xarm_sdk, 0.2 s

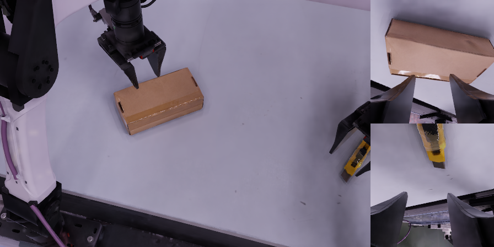R 273 -232 61, -20 14 -97, -61 -79 1, 58. L 342 214 100, -2 1 -100, 80 -60 -2, 51. Camera -112 3 723, 49 13 -86, 25 -97 0
right.set_servo_cartesian([272.9, -232.4, 61.4, 179.4, 14.1, -37.8])
right.set_gripper_position(567)
left.set_servo_cartesian([341.9, 214.5, 99.7, -179.0, 0.4, 52.9])
left.set_gripper_position(494)

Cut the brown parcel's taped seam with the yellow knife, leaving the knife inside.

right.set_servo_cartesian([289.9, -246.8, 49.5, 179.7, 13.7, -31.5])
right.set_gripper_position(562)
left.set_servo_cartesian([341.8, 212.8, 90.2, -179.2, 0.2, 52.7])
left.set_gripper_position(486)
